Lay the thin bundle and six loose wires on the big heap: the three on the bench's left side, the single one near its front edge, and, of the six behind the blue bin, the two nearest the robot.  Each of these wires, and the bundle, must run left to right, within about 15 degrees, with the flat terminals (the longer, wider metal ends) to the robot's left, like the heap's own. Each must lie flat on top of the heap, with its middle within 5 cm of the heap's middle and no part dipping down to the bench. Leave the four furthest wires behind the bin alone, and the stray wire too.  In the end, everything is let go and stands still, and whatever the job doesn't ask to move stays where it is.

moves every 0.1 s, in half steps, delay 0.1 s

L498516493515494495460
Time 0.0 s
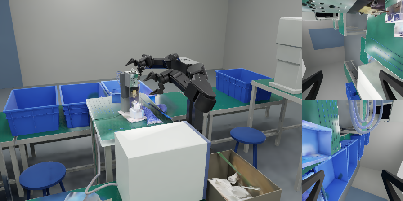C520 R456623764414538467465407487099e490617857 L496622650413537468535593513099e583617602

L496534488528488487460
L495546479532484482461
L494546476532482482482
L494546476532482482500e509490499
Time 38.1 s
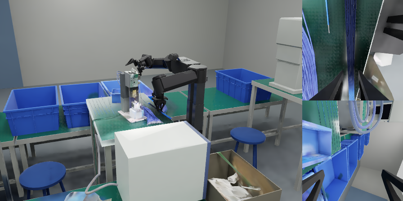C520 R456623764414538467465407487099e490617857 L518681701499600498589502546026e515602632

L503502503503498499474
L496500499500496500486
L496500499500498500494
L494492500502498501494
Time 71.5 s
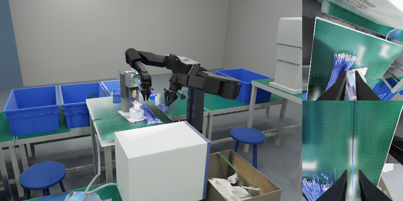C520 R492677743500600499593500538019e460593805 L528647638465593486431464437015e614600608

R497516497
R497518497
R498520499
R498520499
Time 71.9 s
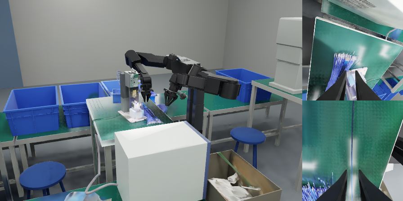C520 R492680743500600499593501538019e459596805 L528647638465593486431464437015e614600608

R497516501e497524501
R499514502e497522501
R501508498
R498506499
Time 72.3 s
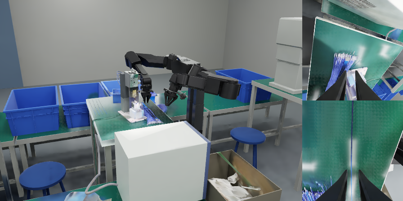C520 R493681743500600500593500538019e459599805 L528647638465593486431464437015e614600608

R498506499
R498506499
R498506499
R498506499
R498506499
R498506499
R498506499
R498506499
R498506499
R498502499500500500480
R498500499500500500480
R494500500502502501492
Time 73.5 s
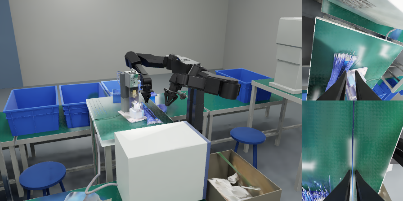C520 R493681743500600500592500539004e459599805 L528647638465593486431464437015e614600608

R496498500
R496490500
R494480498
R504464495499518502499
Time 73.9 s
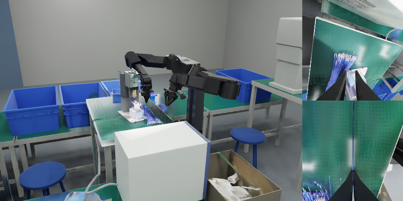C520 R493681743501600500592499538001e459599805 L528647638465593486431464437015e614600608

R512450492498534506499
R517458496496516505499
R518476498e501476492
R504490500e501480492
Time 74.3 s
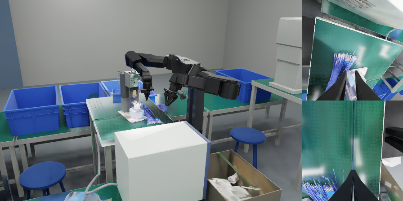C520 R494676742500600499598500521001e459598806 L528647638465593486431464437015e614600608

R502490501
R504494500
R504492500
R504494500
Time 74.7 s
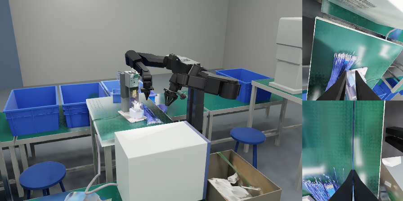C520 R494675742499600499598501522001e459597806 L528647638465593486431464437015e614600608

R503498499
hold
hold
hold
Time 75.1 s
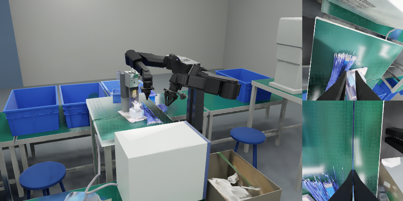C520 R494675742499600499597501523001e459596805 L528647638465593486431464437015e614600608

hold
R508490496499516502499
R517480494499532504499
R528476487497532503499
R530478483495530502499e495484449
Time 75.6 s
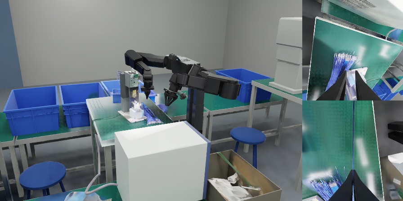C520 R495672742496600500600504505001e459595802 L528647638465593486431464437015e614600608

R526486482493532502499e495486445
R517484483495532507499
R515490482495534502499
R520492475494532500499
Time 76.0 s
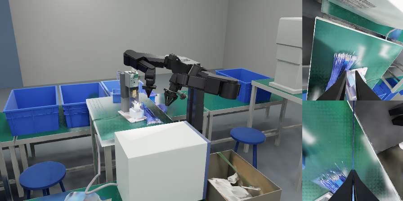C520 R497670739493600499598507480001e458593793 L528647638465593486431464437015e614600608

R521500478494534498499
R520500475493532497499
R518500475493534497499
R514502475493536497499e506482468
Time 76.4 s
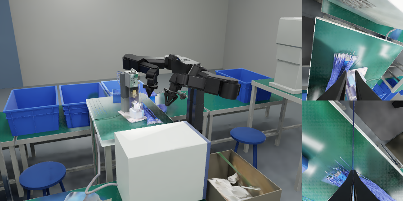C520 R499667735489599498587508452001e457599782 L528647638465593486431464437015e614600608

R513500471492536499499
R491478454484548509499e520408465
R490466447484558509499e533376457
R491468443485564507499e544366450
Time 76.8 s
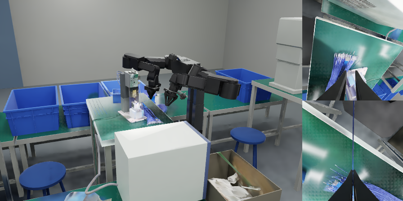C520 R503670734492600498578505438001e459593776 L528647638465593486431464437015e614600608

R472474449491566514499e548376452
R458488457494550515499
R486502474495544502499
R489502477494540504499
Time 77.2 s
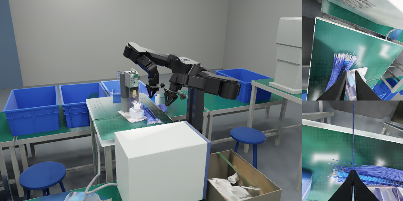C520 R502666726488599495548502412000e466574768 L528647638465593486431464437015e614600608

R484494473493538506499
R485496471492540504499
R487496472492540504499
R486496474492538504499
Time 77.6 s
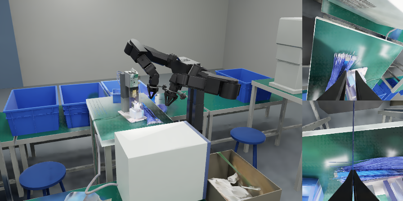C520 R502666722485599495522498402000e470569765 L528647638465593486431464437015e614600608

R487496472490538503499e496508499
R487496472490540503499e490516503
R492500471489540500499
R495502473490540498499
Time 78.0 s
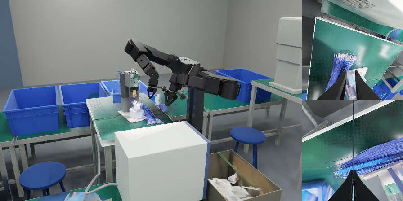C520 R500664717480598494494492400000e471567763 L528647638465593486431464437015e614600608

R496504475491540497499
R495504473490538498499e482534504
R496506475492538499499e478542502
R504506472488538493499
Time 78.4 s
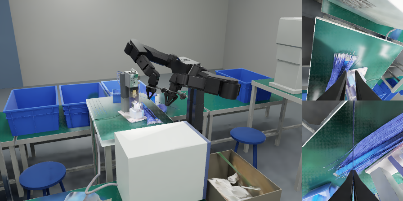C520 R499663713477597494467486407000e470569763 L528647638465593486431464437015e614600608

R497502473487538495499
R498504476489538496499
R499508478489538496499
R502510477489536496499
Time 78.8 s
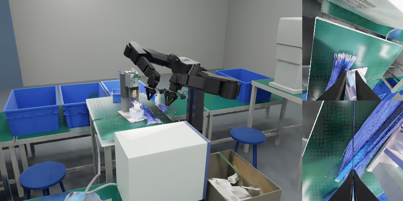C520 R498663709475597492445479419000e468573763 L528647638465593486431464437015e614600608

R502516477491536495499
R501520479491534495499
R493528478489534496499
R488532481488532498499
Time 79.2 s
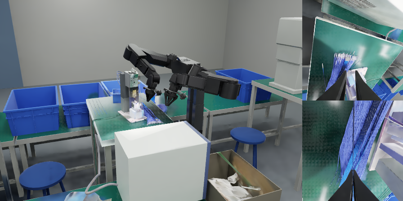C520 R496665704473596491423473442000e467578760 L528647638465593486431464437015e614600608

R492528488493522497499e497524486
R491526490496516499499e499518487
R488522493498514499499
R488520491496512499499
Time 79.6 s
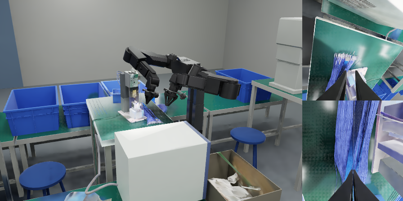C520 R494669702472595490415470456000e466581758 L528647638465593486431464437015e614600608

R489524494496512499499
R490522492496510499499
R491522495496510499499
R490522492496512499499
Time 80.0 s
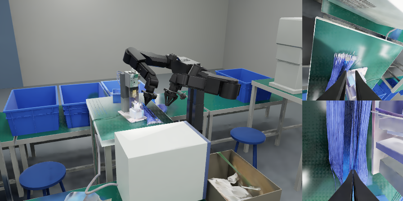C520 R492671701471595490412469463000e466584757 L528647638465593486431464437015e614600608

R496518494498508499499
R498514495
R501510496
R499510497
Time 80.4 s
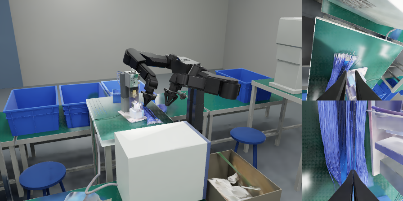C520 R491672700470595490411468467000e465585757 L528647638465593486431464437015e614600608

R499510497
R499510497
R500508500
hold
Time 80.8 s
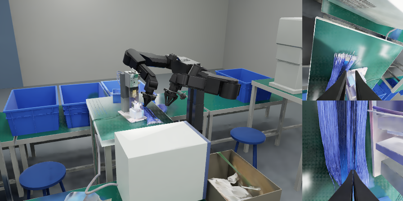C520 R491673700470595490411469467000e465586756 L528647638465593486431464437015e614600608

hold
hold
hold
R500496500498500499514
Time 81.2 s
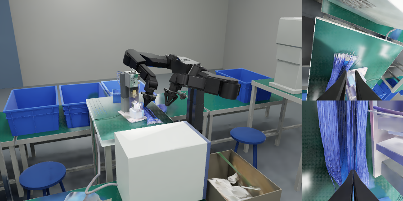C520 R491674700471595490411469467000e465587756 L528647638465593486431464437015e614600608

R500494500498500499509
R500482500500500500506
R499472502
R508448520
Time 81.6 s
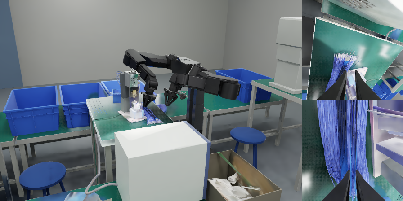C520 R491673700471595490411469467009e465586757 L528647638465593486431464437015e614600608

R511426540497500503500
R516416555494498504500
R518420560
R523422560497498503500e522420555
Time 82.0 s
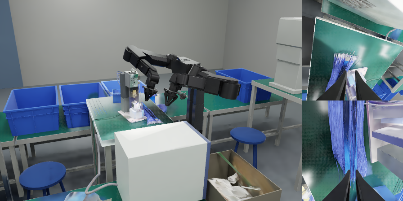C520 R494662707470595490411468467009e466578763 L528647638465593486431464437015e614600608

R521420557496498505500e530412556
R508442535497496507500
R504474517
R499492508
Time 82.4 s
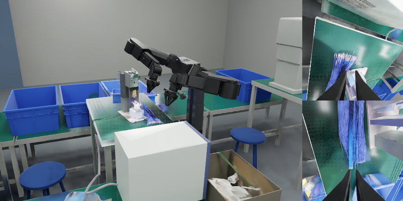C520 R497651714468594488412466467009e469567770 L528647638465593486431464437015e614600608

R497494507
R498494506
R498494506
R500496506
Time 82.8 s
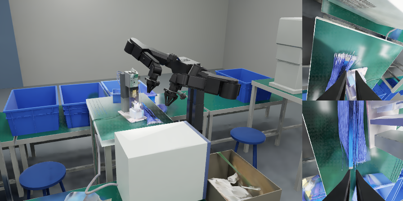C520 R497651715468594488412466467009e469567771 L528647638465593486431464437015e614600608

R500496504
R499496502
R498496499
R498496499
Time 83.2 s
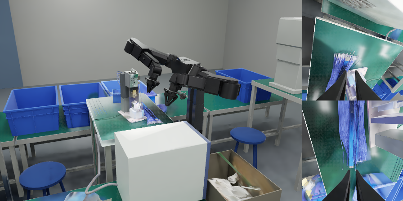C520 R497651715468594488412466467009e469567771 L528647638465593486431464437015e614600608

hold
hold
hold
hold
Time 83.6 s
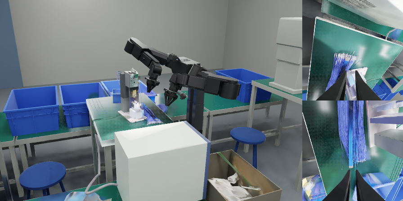C520 R497651715468594488412466467009e469567772 L528647638465593486431464437015e614600608

hold
hold
hold
hold
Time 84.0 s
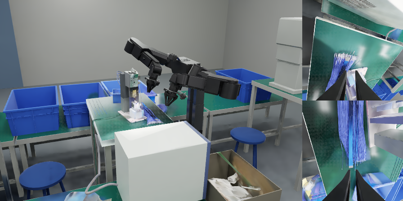C520 R497651715468594488412466467009e469567772 L528647638465593486431464437015e614600608

hold
hold
hold
hold
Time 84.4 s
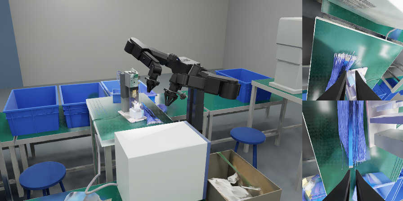C520 R497651715468594488412466467009e469567772 L528647638465593486431464437015e614600608

done
